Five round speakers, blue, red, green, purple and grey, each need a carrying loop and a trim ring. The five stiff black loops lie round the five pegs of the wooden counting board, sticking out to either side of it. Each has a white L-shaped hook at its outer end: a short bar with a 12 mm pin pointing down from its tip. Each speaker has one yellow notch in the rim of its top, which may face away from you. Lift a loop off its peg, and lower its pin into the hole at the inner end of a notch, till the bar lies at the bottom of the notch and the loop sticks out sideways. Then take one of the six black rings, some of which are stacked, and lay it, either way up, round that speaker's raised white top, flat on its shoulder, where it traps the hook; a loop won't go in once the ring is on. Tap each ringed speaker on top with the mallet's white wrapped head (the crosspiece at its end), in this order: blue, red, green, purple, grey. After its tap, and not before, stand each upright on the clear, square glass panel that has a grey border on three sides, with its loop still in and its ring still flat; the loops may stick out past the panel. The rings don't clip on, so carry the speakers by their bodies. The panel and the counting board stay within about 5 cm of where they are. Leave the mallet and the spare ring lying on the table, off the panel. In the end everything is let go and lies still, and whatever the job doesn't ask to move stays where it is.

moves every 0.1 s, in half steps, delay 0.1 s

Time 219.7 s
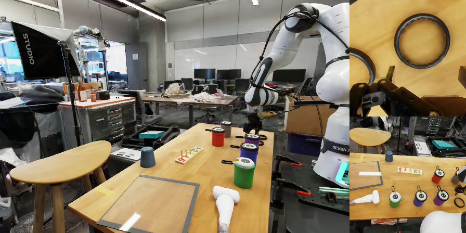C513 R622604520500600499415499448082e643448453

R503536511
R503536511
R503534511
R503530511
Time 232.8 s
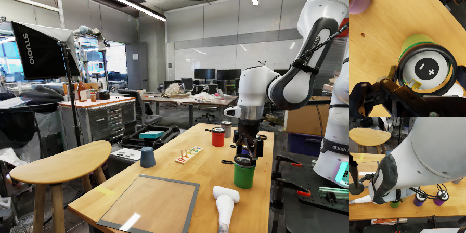C513 R568585408500600501524501403078e643433397

R499512497
R501508498
R498504499
hold
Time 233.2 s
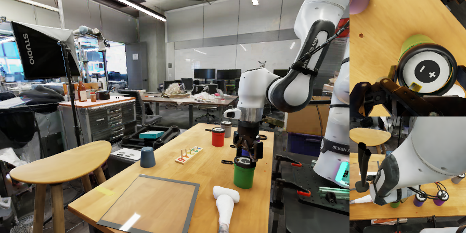C513 R568586407500600500524500403078e641433398

hold
hold
hold
hold
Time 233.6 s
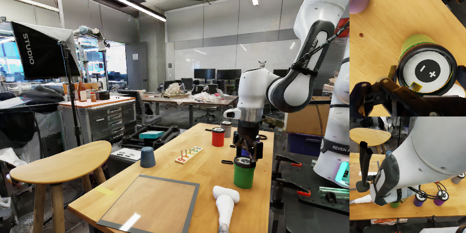C513 R568586407500600500524500403078e641433398

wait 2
R502502501
R504504501
R504504501
R504504501
hold
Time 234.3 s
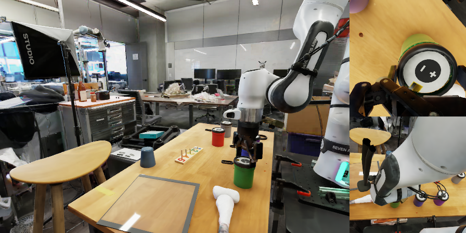C513 R568587407500600500524500403078e640433399

hold
hold
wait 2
R502500501500498500514
hold
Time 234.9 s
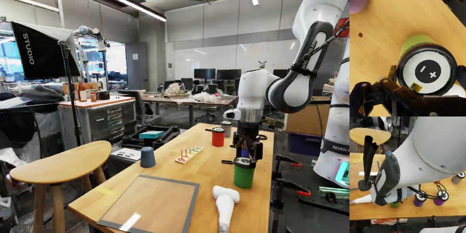C513 R568587407500600500524500403078e640433399

hold
hold
hold
hold
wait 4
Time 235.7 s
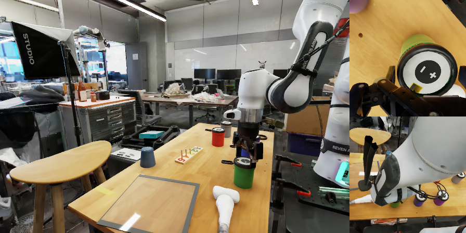C513 R568587407500600500524500403082e640433399

R501492503
R501484503
R498472499
R497460497
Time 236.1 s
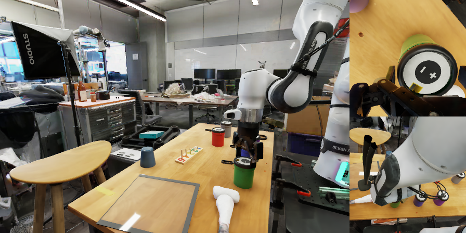C513 R568587408499600500525500403082e641433398

R488450479501490498500
R477444461501478498500
R464452442501466498500
R455464431499458497500
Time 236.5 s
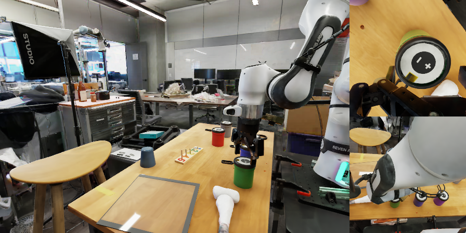C513 R565581404499600501534501406082e645433395

R452482426499452497500
R448494425497448495500
R449510421495448494500
R448520420495448494500
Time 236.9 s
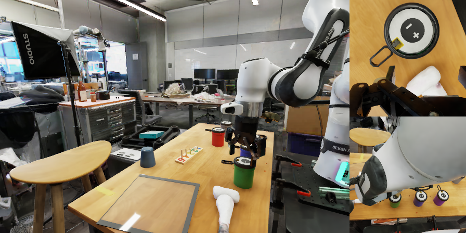C513 R558579393498600503560504420082e641433396

R446530420494448494500
R441534421494448494500
R439538420493450496500
R437540419493452496500
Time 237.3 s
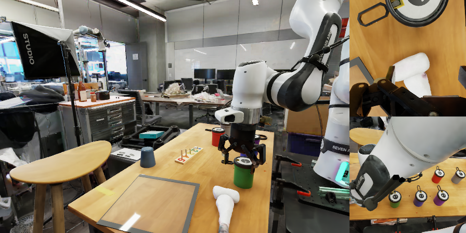C513 R552583383498600503581503442082e631435403

R451530436493468496500
R455528444493474496500
R460526454497476497500
R460524460499476497500
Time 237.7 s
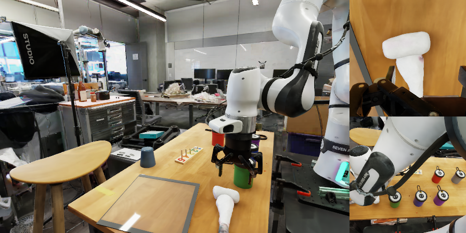C513 R547587376499600500590501456082e622438408

R468520469499480496500
R471518474499484496500
R474514481501486496500
R475514486503486497500
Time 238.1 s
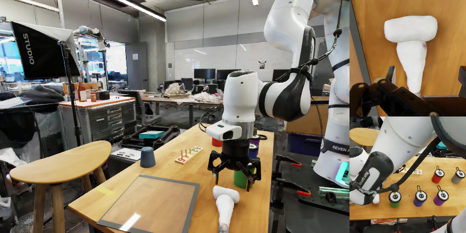C513 R544589371498600499594501465082e617441411

R478512489503488497500
R478512489503488497500
R480512491504488495500
R480512491504490495500
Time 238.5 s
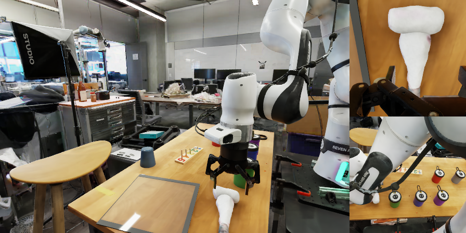C513 R543590368498600499596501471082e614443411

R482510496504492495500
R485508500503496497500
R488506505
R489504507
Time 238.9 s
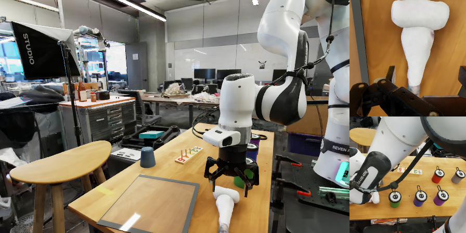C513 R542591367499600498597501475082e612444412

R489504507
R490504505
R492504504
R495504503
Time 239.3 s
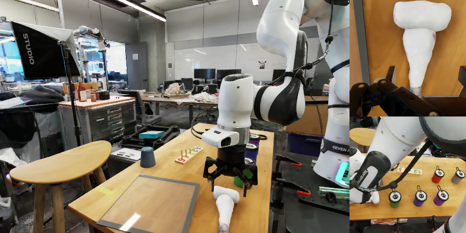C513 R541591367499600500597500475082e611445412

hold
hold
hold
hold
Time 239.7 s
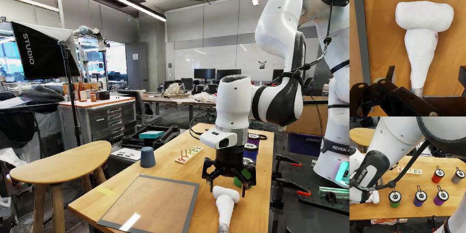C513 R540592368500600500597500475082e610445412

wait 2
R499510497500502500490
R497522497500502500490
R497538497500504500493
R497550495
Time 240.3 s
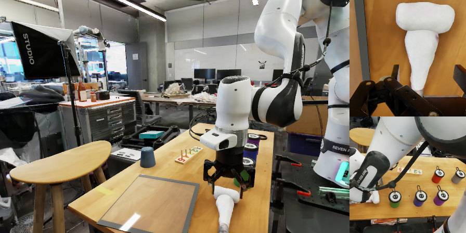C513 R540594368500600501597500475072e609446412

R496542492497506501500
R495540488496506501500
R493534487495506503500
R491530489495504503500
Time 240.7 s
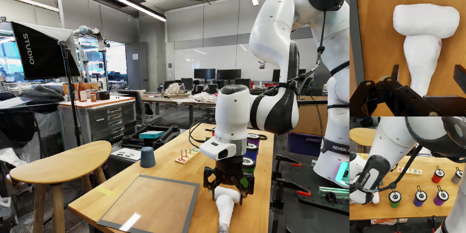C513 R541600369501600502597499474072e605449412

R493528489495504503500
R493524487495504503500
R493522487495504503500
R495520488494504505500
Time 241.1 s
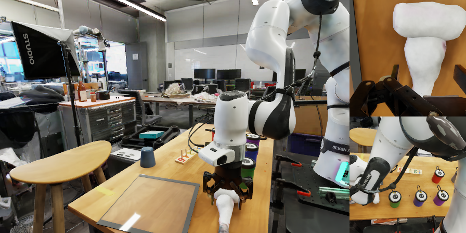C513 R540604369502600502597499475072e601452412

R495520488494504505500
R495520488495504503500
R495514488495504503500
R495508488495504503500
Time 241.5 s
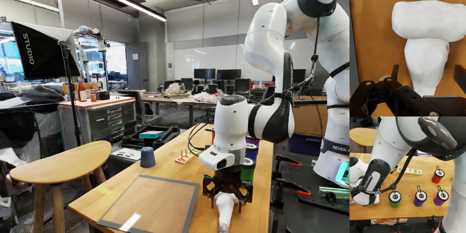C513 R540606369502600502597499475072e600453412

R495504488494504505500
R495502490496504505500
R497502491497504503500
R497500489497504503500
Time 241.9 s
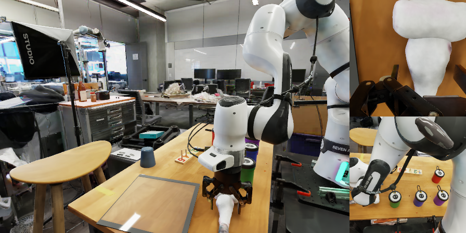C513 R540606368501600502597499474072e599454412

R499500491
R499500496
hold
hold
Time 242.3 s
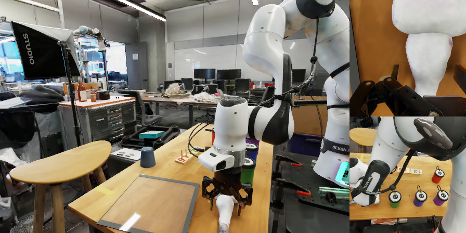C513 R539606367500600500596500473072e599454412

hold
hold
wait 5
R502500501500500500460
R502500501500500500460
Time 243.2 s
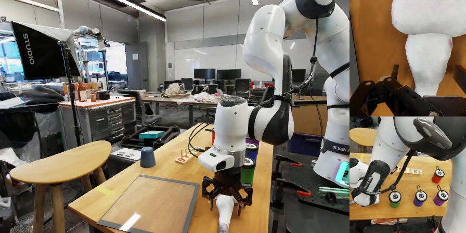C513 R540607367500600500596500473063e599454412

R502500501500500500460
R500498500500500500460
R500498500500500500460
R502500501500500500460
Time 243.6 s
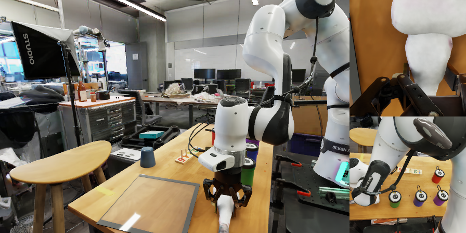C513 R540607367500600500596500473047e599454412

R502500501500500500460
R502500501500500500460
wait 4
R500488500
R500476500
R502448501
R500422500
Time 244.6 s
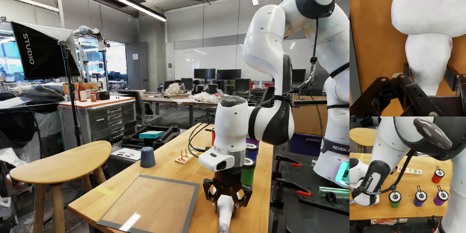C513 R540606367500600500596500472047e601453412

R501384504
R501358511
R523352534500496494490
R543356558497496489490
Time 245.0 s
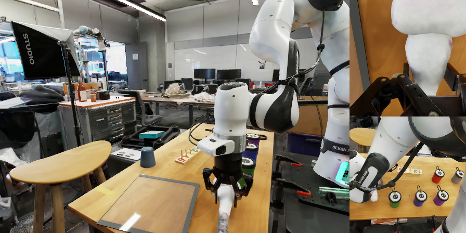C513 R540589366501600495596497471047e612445412

R561390578496494486490
R570424591498494487490
R574448591498494487490
R575462582495494488490
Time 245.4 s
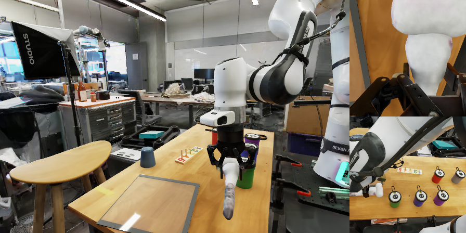C513 R549579378509599491595489471047e628436407

R570464577495492488490
R567462574495492490490
R564462571495492490490
R561462572492492491490
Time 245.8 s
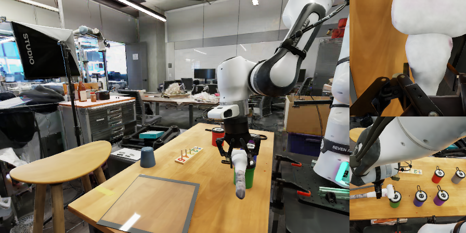C513 R560577390516598488594482472047e637434399

R560464569490492491490
R560466567488492490490
R559466565487494489490
R558466562487494489490
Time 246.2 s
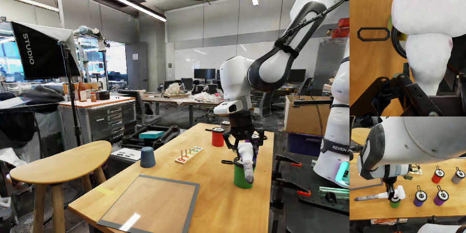C513 R568575401521597486593476473047e643433395

R558466560484494491490
R557466560484494491490
R557466558484492491490
R554468555484492491490
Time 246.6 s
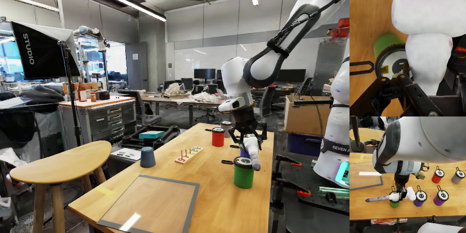C513 R579573413527594480591468475047e646433394

R547470551486492491490
R541472544487492494490
R531472535489492494490
R524474524491492495490
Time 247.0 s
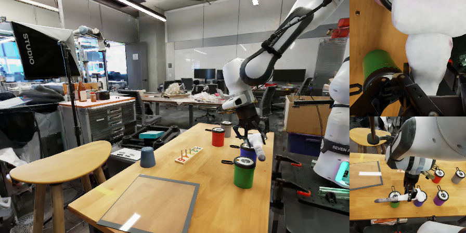C513 R586572420531592477590464476046e646432395

R517474518490492497490
R514474515492492498490
R512476514492492498490
R512476514492492498490
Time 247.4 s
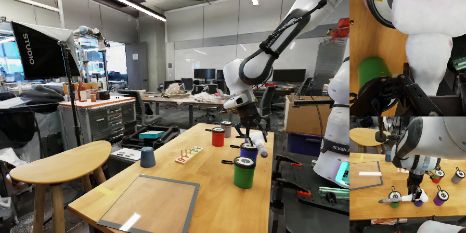C513 R588572423533591476590462477046e646432396

R511476512492492498490
R511476512492492498490
R509476511492492498490
R505476506492492499490
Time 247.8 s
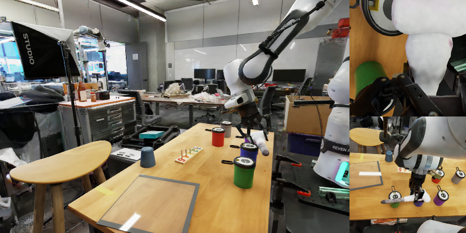C513 R590571425534591476589461478046e646432396

R501476503492494499490
R498478499492494499490
R498478499494494500490
R496478499494494500490
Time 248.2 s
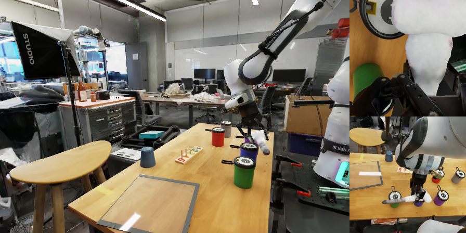C513 R591571425534591475589460478046e647432396

R496478499494494500490
R494478498494494500490
R492482499
R492490498
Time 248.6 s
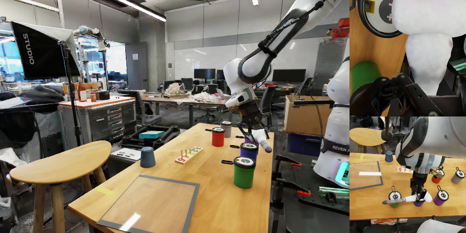C513 R591569426535590474590460482046e647432395

R494496498
R497500495
R497502495
R497504495
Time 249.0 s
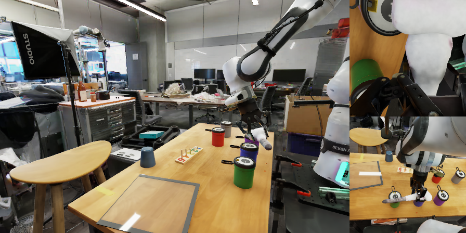C513 R591568426535590474590460482046e647432395

R497504495
R497504495
R497504495
R499504497
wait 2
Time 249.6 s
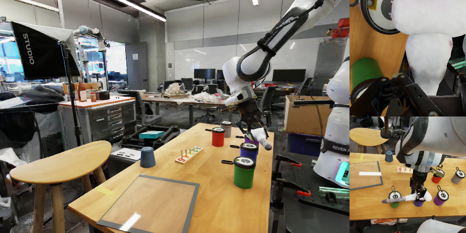C513 R591568425535590474590460482046e647432395

hold
R497516501
R497530501
R497540503
R497546503501502503490
R501546504
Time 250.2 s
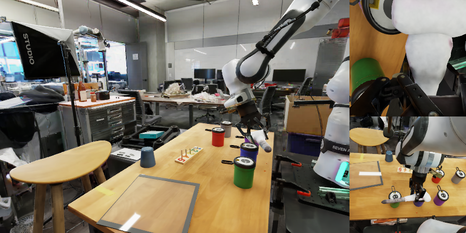C513 R590572425535590472590460483046e645432398

R505546506
R505538506
R506530506
R505510510506498500490
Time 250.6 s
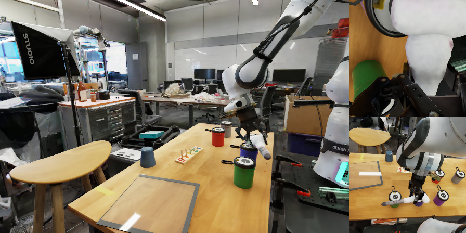C513 R590576424534589470590460482047e642432402

R503496511506498500490
R502468513508498501490
R502442513508498501490
R496434541506498500490
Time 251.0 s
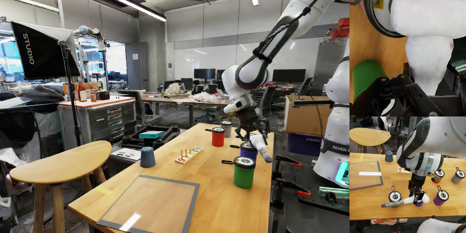C513 R590575424534589470590460482046e642432402

R486436565506498500490
R485450573
R485470588
R483484593
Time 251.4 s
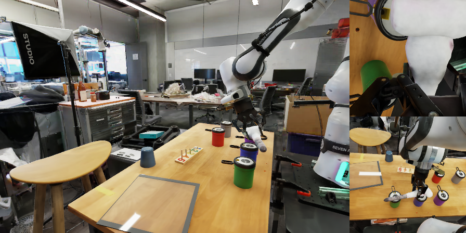C513 R586567432533591473590462481046e644432401

R478494596
R473500598
R471502600
R471504600
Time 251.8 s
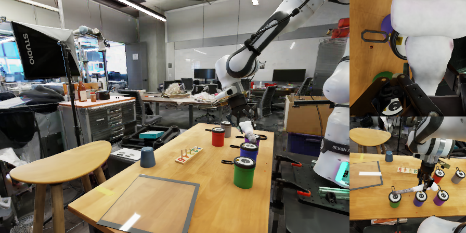C513 R583566446532591474590462480046e641433409

R470504602
R468504601
R468504601
R468504601
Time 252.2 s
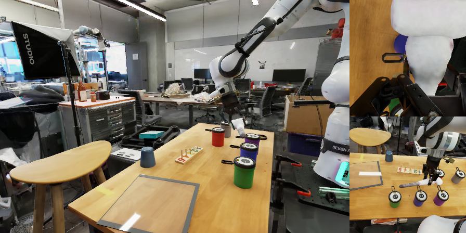C513 R578566460532591473591462481046e636435421

R468504601
R470506602
R472506596
R475508586
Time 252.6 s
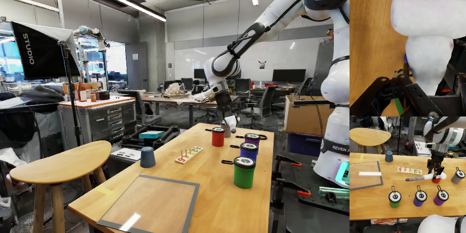C513 R574565473532591473590462481046e633439431

R479508573
R483508562499496496490
R489508549499496496490
R493510542502496494490
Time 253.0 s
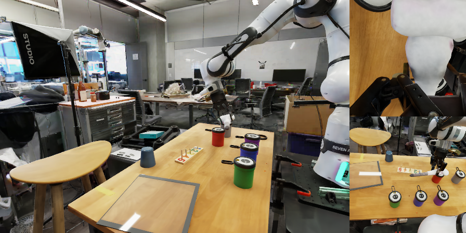C513 R570566483532591472591462480046e631443438

R497512535502496494490
R499514531502496494490
R499516529502496494490
R500516527502496494490
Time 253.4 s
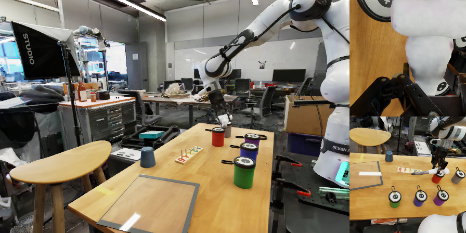C513 R569567486532590471591462481046e629445442

R500516527502496494490
R501514523502496494490
R504512520502496494490
R506508514504496495490
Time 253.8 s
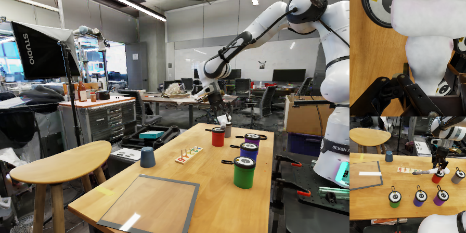C513 R568568488532590471591462481046e629446443

R507506513504496495490
R507506511504496495490
R507506511504496495490
R506506508502496494490
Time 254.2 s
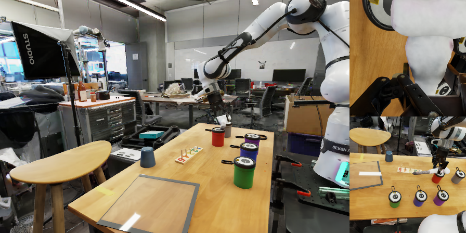C513 R569568489532590472590462481046e628446444

R501504504
hold
hold
hold
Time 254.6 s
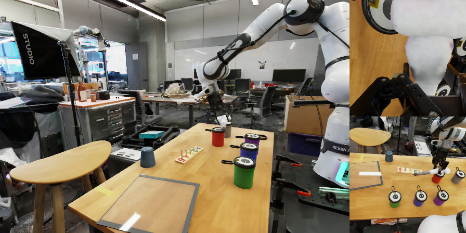C513 R569569489534590473590460482046e628447444

hold
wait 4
R501512498496504501490
R501524498491506501490
R499536497486508504490
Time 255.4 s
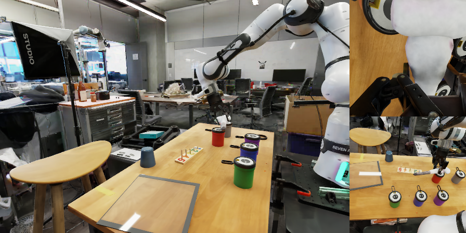C513 R569569489535589472590460482046e627448445

R497542497482510505490
R493542496484510505490
R493538496487506507490
R491528495492504506490
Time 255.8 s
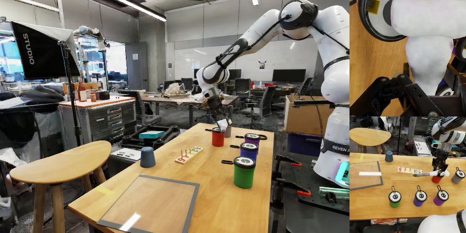C513 R570576490535588466589458481046e626451449

R489518494494502506490
R486498498496502507490
R486484498496502507490
R486454491496502507490
